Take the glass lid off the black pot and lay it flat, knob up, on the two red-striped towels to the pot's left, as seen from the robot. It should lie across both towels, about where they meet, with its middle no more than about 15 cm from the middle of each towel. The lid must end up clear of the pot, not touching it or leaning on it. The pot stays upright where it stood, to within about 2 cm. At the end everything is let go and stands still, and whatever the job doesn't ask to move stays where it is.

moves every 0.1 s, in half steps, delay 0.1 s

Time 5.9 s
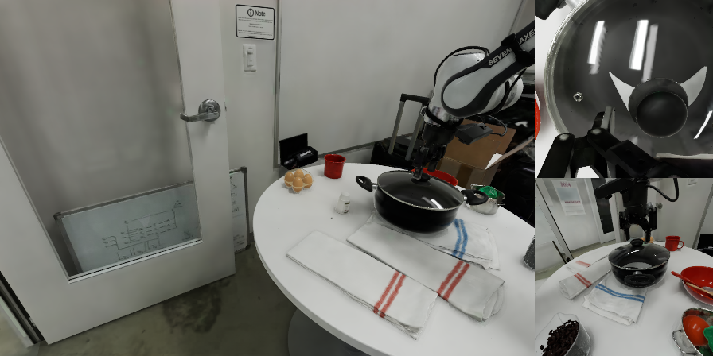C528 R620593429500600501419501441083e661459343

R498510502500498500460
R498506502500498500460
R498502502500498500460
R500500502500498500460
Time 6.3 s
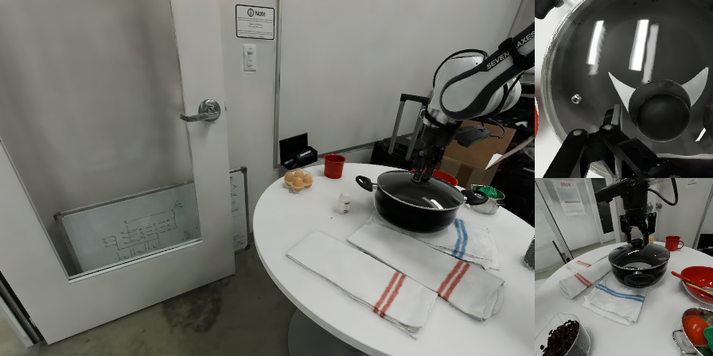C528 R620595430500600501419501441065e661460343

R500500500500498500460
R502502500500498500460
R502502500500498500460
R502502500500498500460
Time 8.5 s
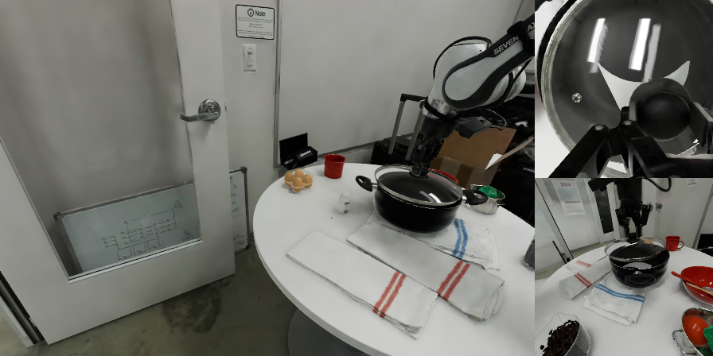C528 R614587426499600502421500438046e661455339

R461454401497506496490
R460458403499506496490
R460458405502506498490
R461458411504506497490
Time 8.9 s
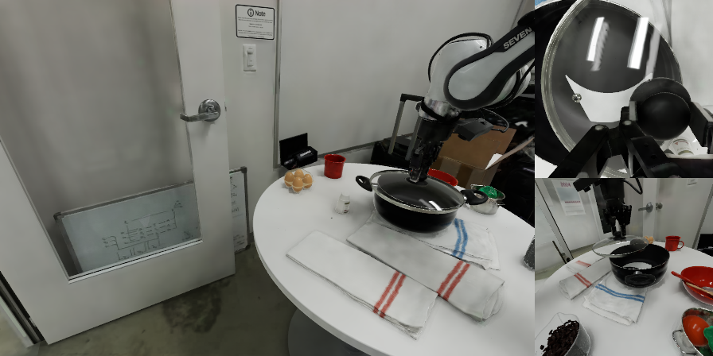C528 R606586413499600499421499438046e659452334

R461458411504506497490
R459458413506506497490
R461458415506506497490
R459458415506506497490
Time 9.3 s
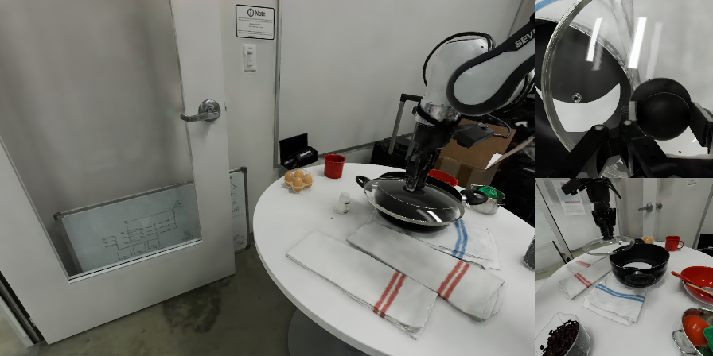C528 R597586400499600498421498439046e656449329

R459458415506506497490
R462458419506506497490
R462464419508504497490
R462468419508504499490
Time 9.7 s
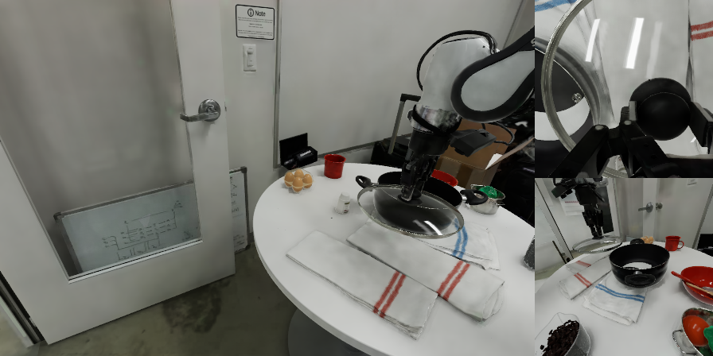C528 R589586388500600497421498439046e654447324

R462472421508504499490
R467492428506506499490
R473512437506506497490
R476524449506504497490
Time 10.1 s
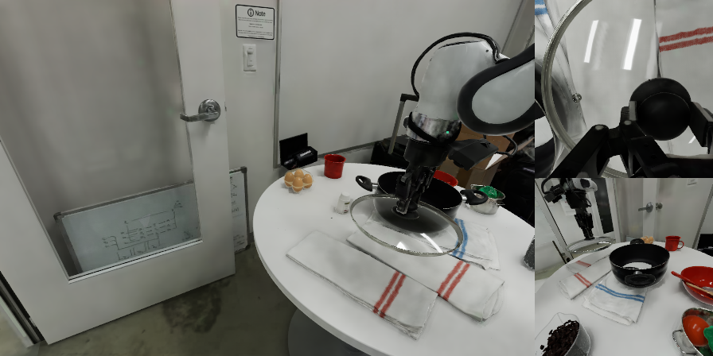C528 R582588376499600498421498439046e651447321

R483546468506504497490
R489562481506504499490
R493570493506504499490
R496570501506504499490
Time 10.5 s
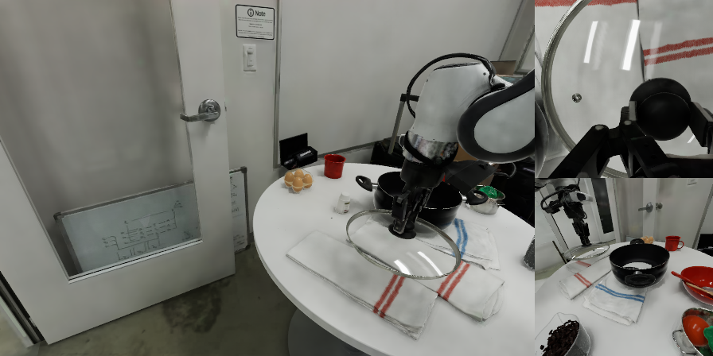C528 R579597370500600498421498439046e647451321

R493562505506504499490
R487548508506504499490
R483530511506504499490
R481518511506504499490
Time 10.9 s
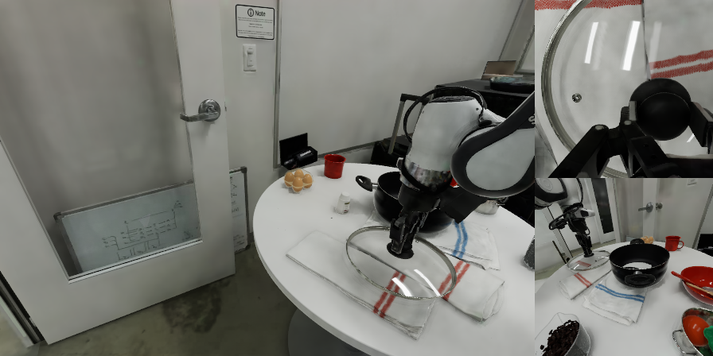C528 R581610369500600498421499439046e642458325

R481510511506504499490
R483506511506504499490
R485502508506504499490
R485500508506504499490
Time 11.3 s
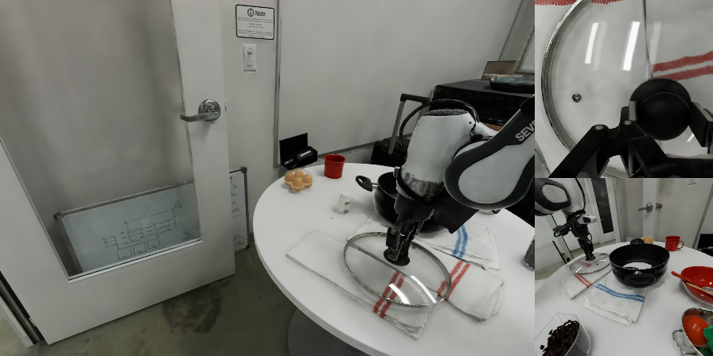C528 R580616369500600498420499439046e639462326

R485494508506504499490
R485494508506502499490
R487498508
R489502506
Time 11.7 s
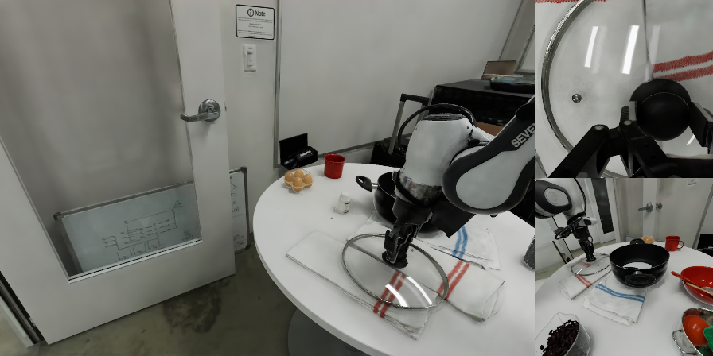C528 R580617369500600498420499440046e639464327

R489500506
R489500506
R489498506
R489498506
R489498506
R491498505
R493498505
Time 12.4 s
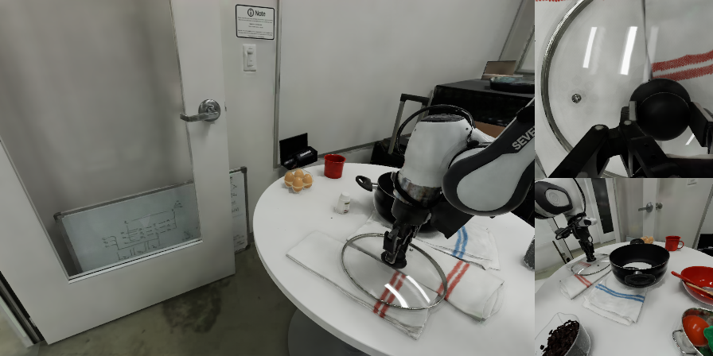C528 R579618369500600499420500440046e638464327

R497498505
R501498504
R503498504
R505498503
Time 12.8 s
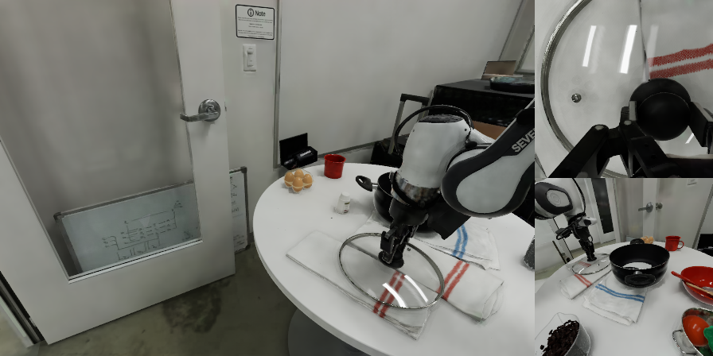C528 R578618370500600500420500440046e638465326

R505498503
R505498503
R504498501
R504498501
R504498501
R504498499
R504498499
R504498497
R504498497
R504498497
R504498497
R504498497
R504498497
R504498497
R504498497498500500517
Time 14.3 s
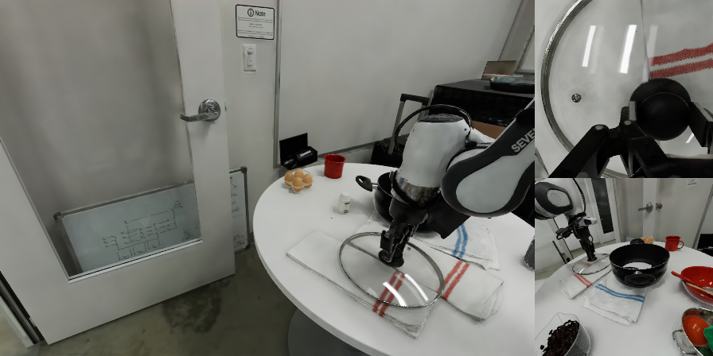C528 R578618370500600501420501440046e638465326

R504498497498500500517
R504498497498500500517
R501498496498500500511
R501498494
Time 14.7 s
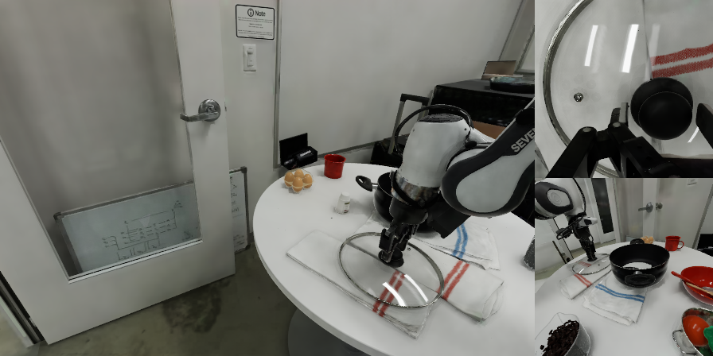C528 R579618371500600501420501441061e638465326

R501498494
R501498494
R499498494
R499498494
R499498494
R499498496
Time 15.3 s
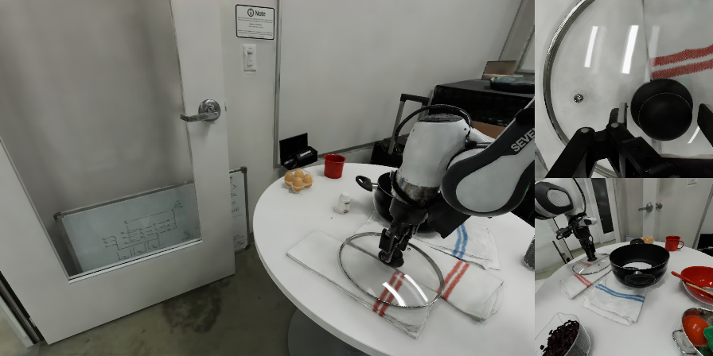C528 R579618370500600501419501441062e638465327

hold
R502472498500500500521
R502444498500500500521
R503404495500500500518
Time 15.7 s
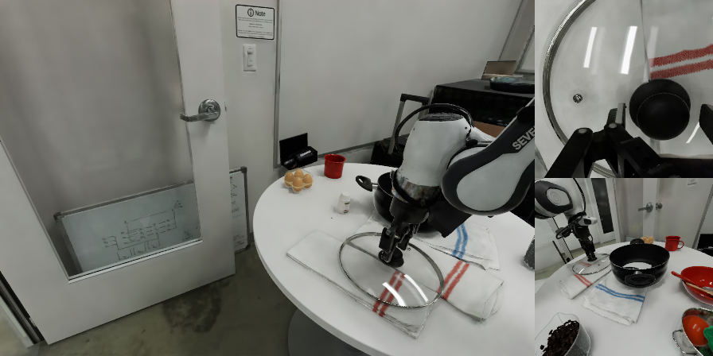C528 R579616370500600500420500441070e639463326

R507372491500500500509
R516358482
R522356473
R520400473
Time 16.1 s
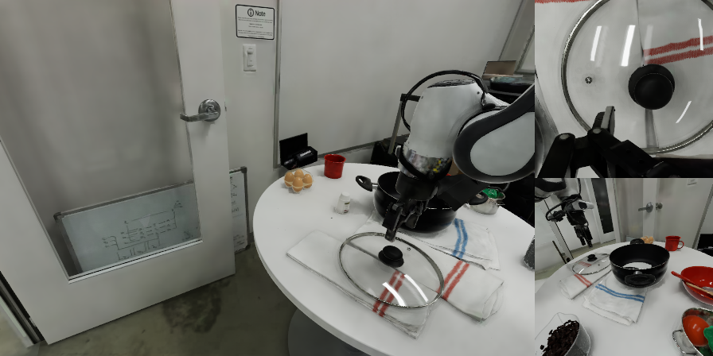C528 R579600370500600500420500441083e645453322

R517446479
R510484486
R503504493
R498510498
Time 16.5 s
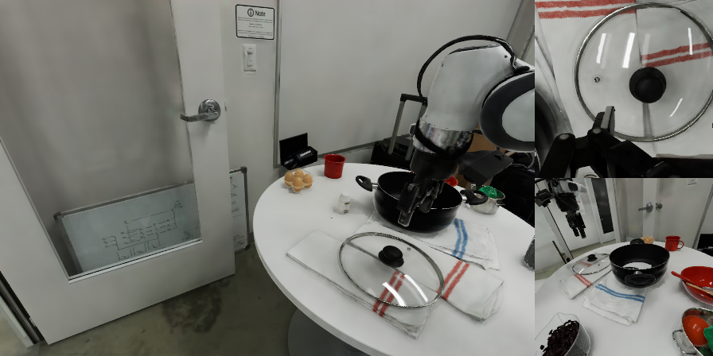C528 R581589367500600500420500440083e651445317

R494508501
R490506503
R490506503
R493506505
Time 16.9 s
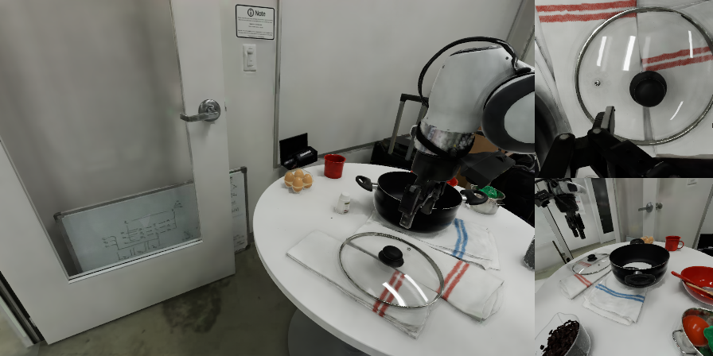C528 R582589366501600500420500440083e651445317

R493506505
R493506507
R493504509
R495502507
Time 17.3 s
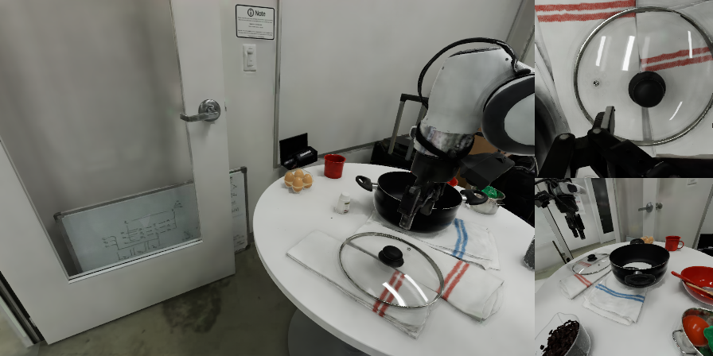C528 R581590366501600500420500440083e651445317

R495500505
R494500503
R496500501
hold
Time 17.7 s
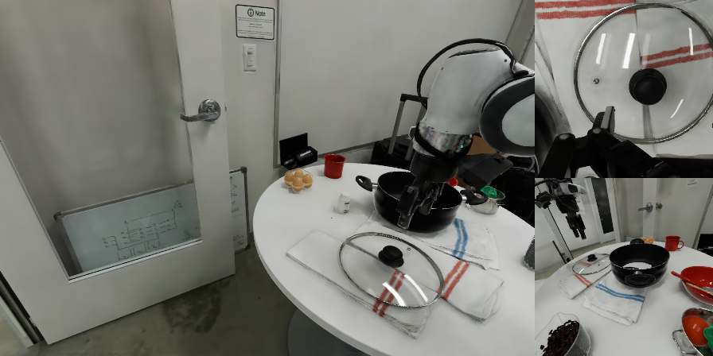C528 R581590367500600500420500440083e650446317

hold
hold
hold
hold
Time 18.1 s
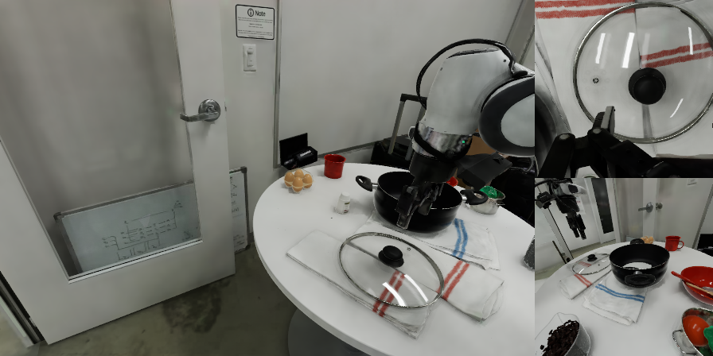C528 R581590367500600500420500441083e650446317

hold
hold
hold
hold
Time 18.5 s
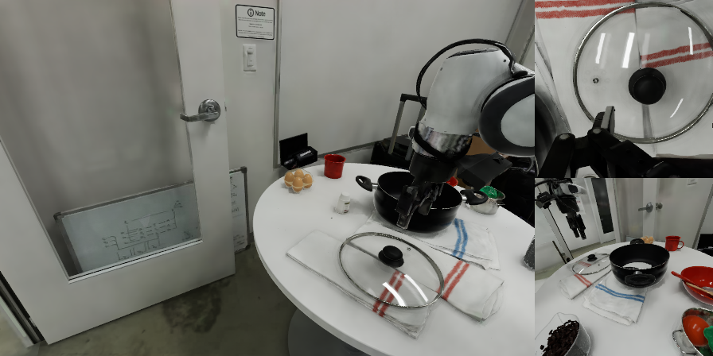C528 R581590367500600500420500441083e650446317

hold
hold
hold
hold
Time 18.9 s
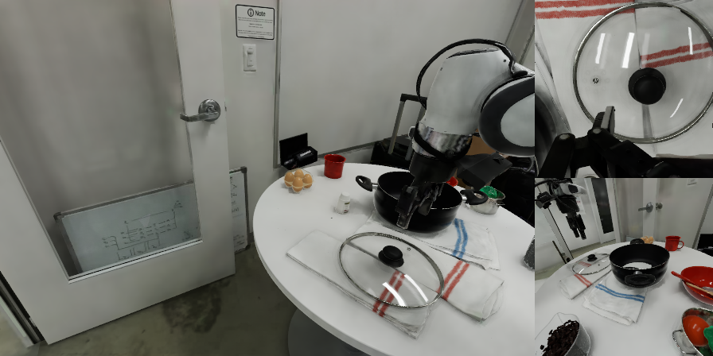C528 R581590367500600500419500441083e650446317

done
